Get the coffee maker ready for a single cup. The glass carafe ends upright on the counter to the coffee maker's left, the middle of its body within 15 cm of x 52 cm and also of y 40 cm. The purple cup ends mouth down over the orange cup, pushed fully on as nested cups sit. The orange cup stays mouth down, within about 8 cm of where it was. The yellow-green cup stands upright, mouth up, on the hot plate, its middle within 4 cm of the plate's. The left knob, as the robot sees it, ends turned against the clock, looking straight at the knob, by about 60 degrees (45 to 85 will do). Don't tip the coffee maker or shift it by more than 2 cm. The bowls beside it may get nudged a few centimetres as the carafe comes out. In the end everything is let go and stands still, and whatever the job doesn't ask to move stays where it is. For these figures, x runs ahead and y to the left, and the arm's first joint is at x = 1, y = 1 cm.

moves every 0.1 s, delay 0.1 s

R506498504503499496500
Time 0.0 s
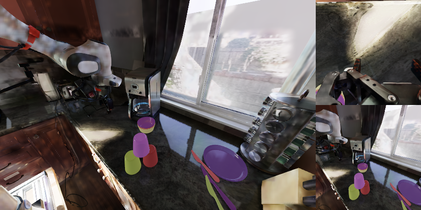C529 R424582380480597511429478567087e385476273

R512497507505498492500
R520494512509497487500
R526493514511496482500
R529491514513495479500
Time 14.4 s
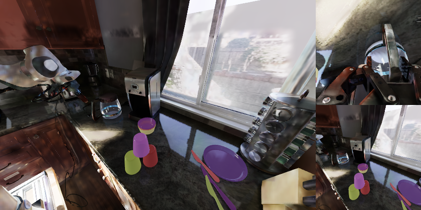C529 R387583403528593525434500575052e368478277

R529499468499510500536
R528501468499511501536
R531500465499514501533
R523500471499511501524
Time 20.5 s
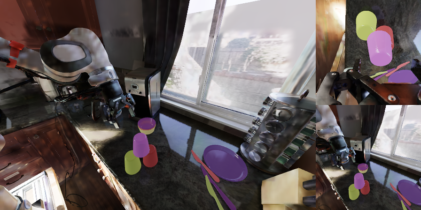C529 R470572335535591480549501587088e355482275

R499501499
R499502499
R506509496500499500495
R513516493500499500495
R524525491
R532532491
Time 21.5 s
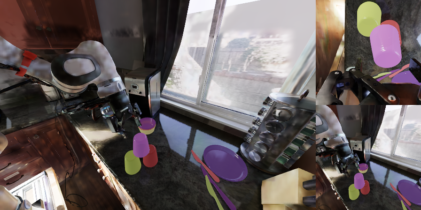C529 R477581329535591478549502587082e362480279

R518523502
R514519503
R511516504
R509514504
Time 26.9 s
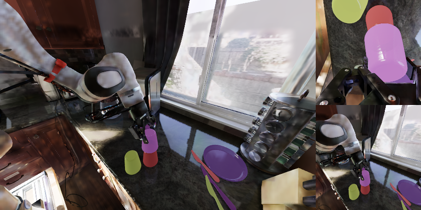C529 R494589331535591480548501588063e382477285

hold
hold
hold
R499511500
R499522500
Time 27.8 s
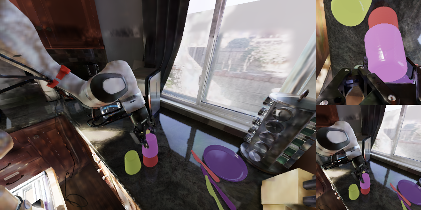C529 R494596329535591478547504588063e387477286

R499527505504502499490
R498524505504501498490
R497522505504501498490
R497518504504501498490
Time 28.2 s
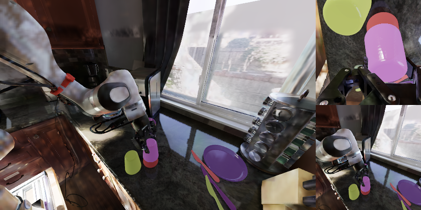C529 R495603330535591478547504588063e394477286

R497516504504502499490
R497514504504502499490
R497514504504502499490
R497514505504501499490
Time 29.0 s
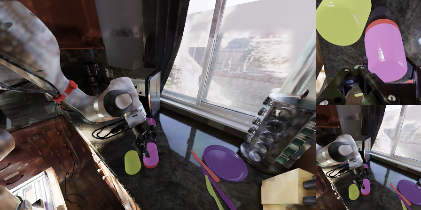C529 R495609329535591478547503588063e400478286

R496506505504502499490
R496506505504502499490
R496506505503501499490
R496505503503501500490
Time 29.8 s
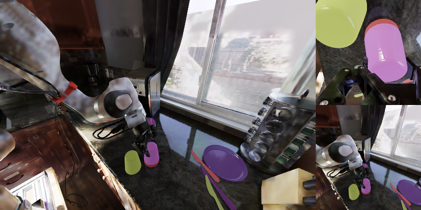C529 R495609330536591480548500588063e400478286

R495504500
R495504500
R495504500
R495504500
R495504500
R495504500500500501518
R495504500500500501518
R495504500500500501518
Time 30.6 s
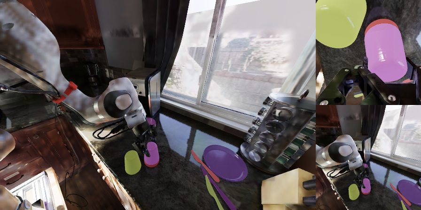C529 R495610331536591480548500588065e400478286

R496503500500500501513
hold
R503495500
R503495500
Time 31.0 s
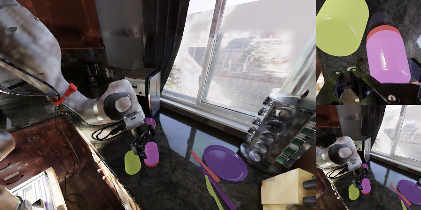C529 R493612331535592480548500588080e401478286

R503495500
R503495500
R503495500
R502496499
R500497498
R496485500
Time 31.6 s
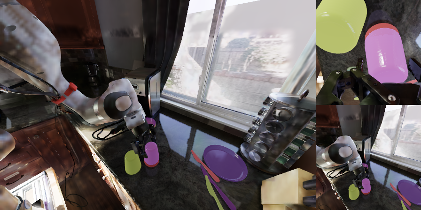C529 R494611331536591481548500588080e400478286

R492473502
R482464502497498495500
R473459499494496489500
R465471492490495483500
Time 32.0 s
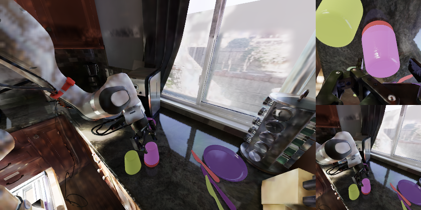C529 R493604333538591482548498588080e393477287

R460485486488495478500
R460496481487495475500
R462501479488495473500
R466502479488494473500
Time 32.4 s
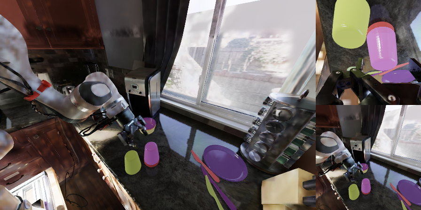C529 R483599334556580476542498591080e375478289

R470501480489493472500
R472500482489493472500
R475499483490493474500
R486497485492496481500e457522507
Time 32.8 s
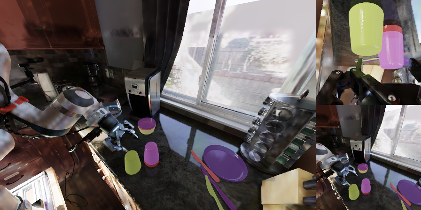C529 R472601331575561473536498593080e357484293

R495495489495497487500e475514504
R501496494497499493500
R501499497498499497500
hold
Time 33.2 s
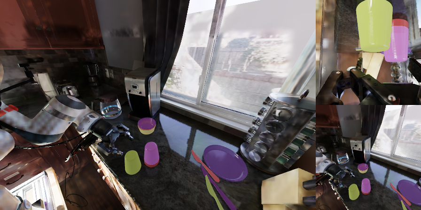C529 R470600328582549472534498594080e348489294

R499502500
R499503500
R498503500
R499503500
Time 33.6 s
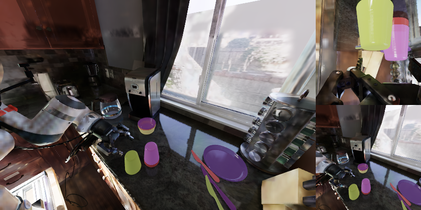C529 R470599328583548472533498595080e348489294

R499503500
R499502500
hold
hold
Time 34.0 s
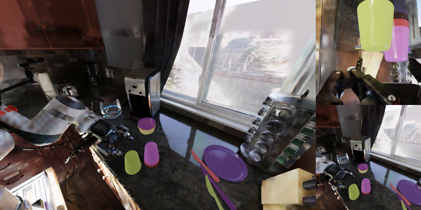C529 R469600328583548472532499595080e348488294

hold
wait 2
R500502499499503497500
R499505498498506494500
R498510497495509490500
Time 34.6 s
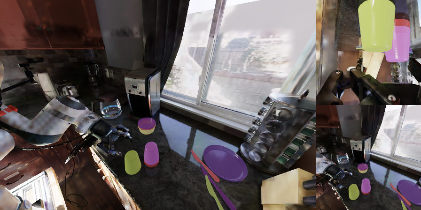C529 R469600327584546471534499594080e349488296

R497514497494512487500
R502519495495512489500
R507521495497511492500
R511520493498509495500
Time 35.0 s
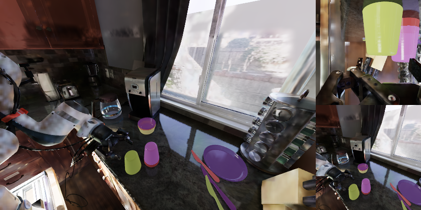C529 R469604325586533461541500591080e351491305

R512516492498508496500
R511511493499505497500e487528530
R509507495499503498500e480528524
R509506497
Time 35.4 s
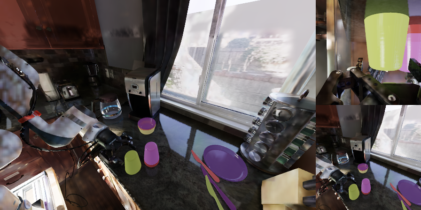C529 R472609323584530455547500588080e354495315

R509507498
R510508497
R510509496e482528520
R508508498e484525517
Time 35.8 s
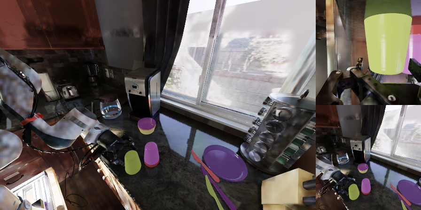C529 R473610322584529455548499588080e351499318

R506506499
R504504500
R503504501
R502504501
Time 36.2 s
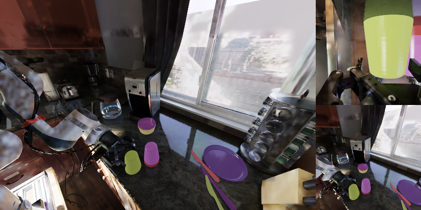C529 R475610321585528455548498588080e349502321

R502504501
R502503500
R503502500
R502501500
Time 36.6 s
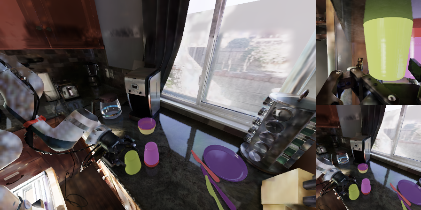C529 R475611321584529454548499588080e348504321

hold
hold
hold
hold
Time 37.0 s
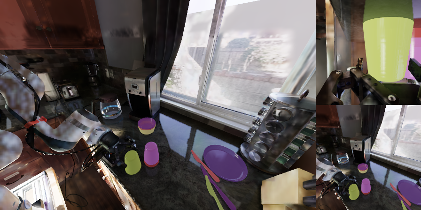C529 R475611321584528454548500588080e347505322

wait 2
R499501500500501500460
R499501500500501500460
R499500500500501500460
R499500499500500500460
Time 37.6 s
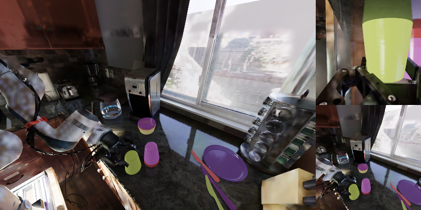C529 R475612322584529454548500588065e347505323

R499499499500500500460
R499499499500500500460
R499499499500500500460
hold
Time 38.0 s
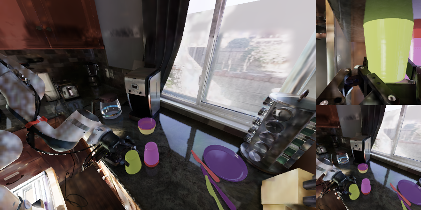C529 R475612322584529454548500588063e347505323

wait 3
R499491499
R499483499
R498469505498499501490
R496461511495498502490
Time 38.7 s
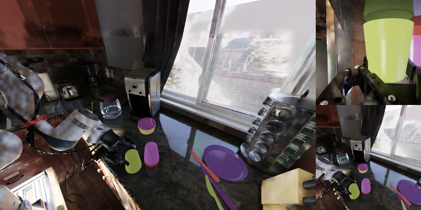C529 R476609322584528454549499587063e347503321

R491458525490496505490e499474463
R487460537486495508490e504475466
R487463544485495509490
R488466546486495509490
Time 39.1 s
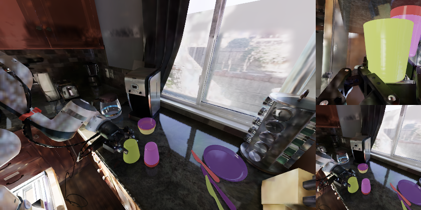C529 R474598329585527454545510589063e347497312

R492476532470491518490
R496486518455486526490
R498494507443482533490
R501497504437479536490e537478488
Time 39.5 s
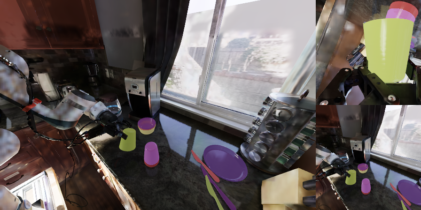C529 R471591338584527453531546583063e352492307

R502498504435478537490e538479488
R502497505434477537490
R503496505434476537490
R504497506434476537490
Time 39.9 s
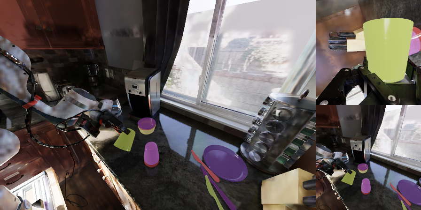C529 R470591337583528452490593536063e362486304

R504498506434476538490
R504498506434477537490e535489492
R504498507434477537490e531492493
R504497507434476537490
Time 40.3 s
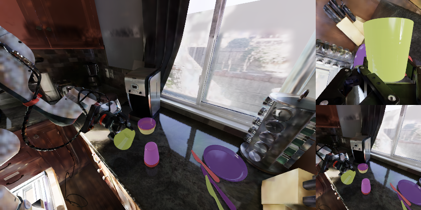C529 R470591337583529452452581466063e372482301

R502497521450475523490
R499498534468474510490e496502504
R496500544481473501490e481507509
R494501549487472496490
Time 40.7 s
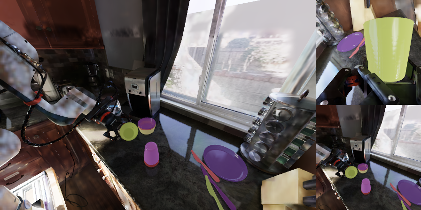C529 R470592341586528458450540423063e377481300

R494503549490471494490
R495504548491471493490
R496504547492472492490
R495505547492472493490
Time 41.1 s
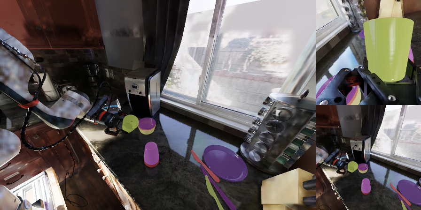C529 R466593355595523481474532409063e373482302

R495505548493472493490
R494507547493472493490e459520518
R493508547494472493490e460521519
R493509546494472493490
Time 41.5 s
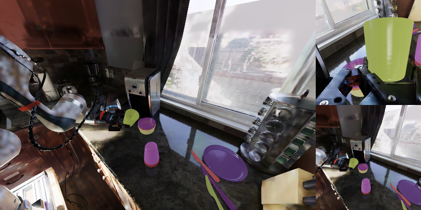C529 R464594370598518506502524403063e367484305

R492509546494472494490
R492510545494472495490
R492511545494473495490
R492512546494473496490e473524523
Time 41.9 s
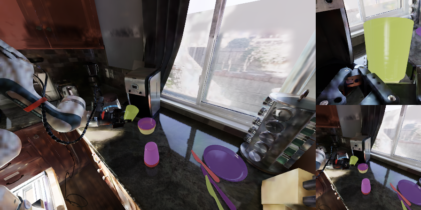C529 R461595383594514532530516406063e362488308

R491512547493473496490
R492513544493475497490
R494512533494481498490
R496513528495484499490
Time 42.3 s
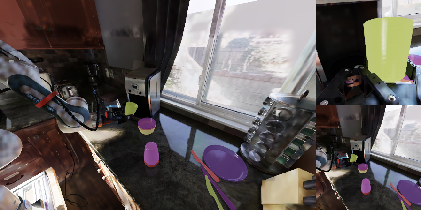C529 R458596396583512555554508417063e359490311

R496513524496487499490
R497513521496488500490
R498513518496489500490
R499512514496491501490
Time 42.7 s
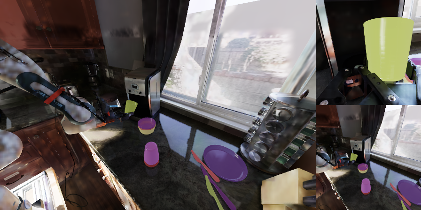C529 R456596403575512565565504424063e359492314

R500512512497493501490
R500512511497494501490
R500513510497494501490
R500513510497493501490
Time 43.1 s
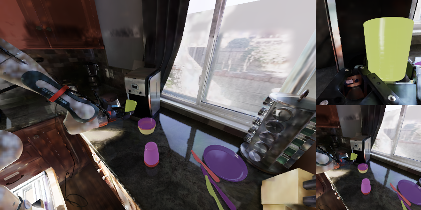C529 R455597407570512570571502429063e359493315

R501513509497494501490
R502512506498496502490
R502511503498498502490
R502511501
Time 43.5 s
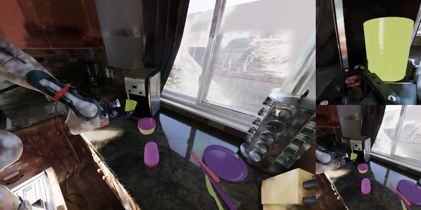C529 R455597409567513573574500432063e360493317

R502511501
R502511501
R503511501
R503510500
R503507500
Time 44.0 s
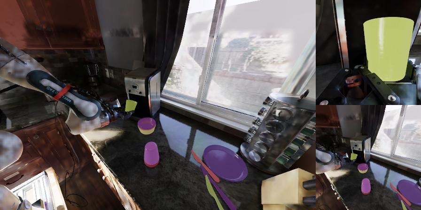C529 R455598409566514574574500433063e359494317

R501504500
hold
hold
hold
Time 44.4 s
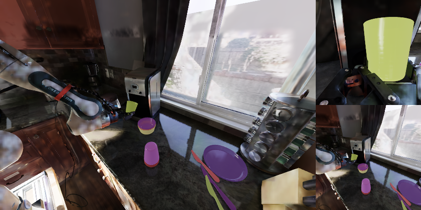C529 R455600409566515574574500433062e357497319

hold
hold
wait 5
R508501508
R516504517
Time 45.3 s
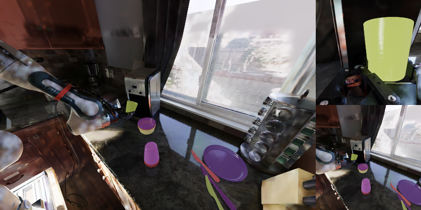C529 R455600410566515574575500433062e357497320

R525508527
R532513534
R533515535
R533518537
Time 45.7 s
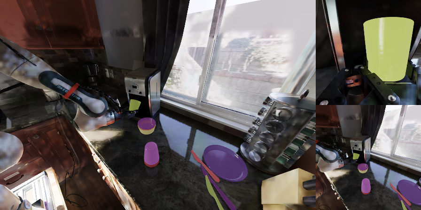C529 R461600416566515574574502433062e361499324

R531520538e501544541
R529521537e501544539
R520519528
R517519525
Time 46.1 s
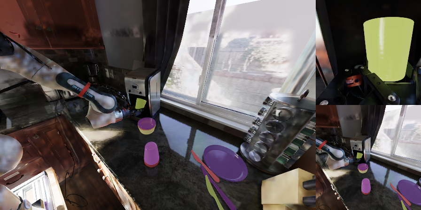C529 R470602425567515573574502433062e364506332

R515518522
R515516521
R513514517
R511515513
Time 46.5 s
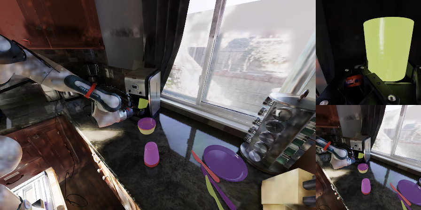C529 R474605430566515573574501433062e365511337

R509516511
R507517510
R506515508
R505515507
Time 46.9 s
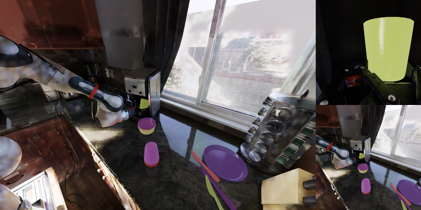C529 R476607432566515573574501433062e366514340

R505516507
R505516506
R505515506e497519510
R505512505e497517509
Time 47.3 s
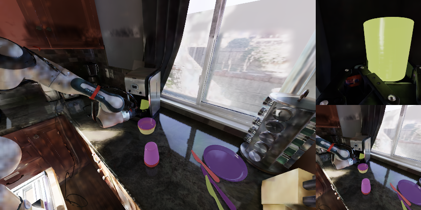C529 R476609433566515574574500433062e367516341

R504510504
R504508503
R504507502
R503506502
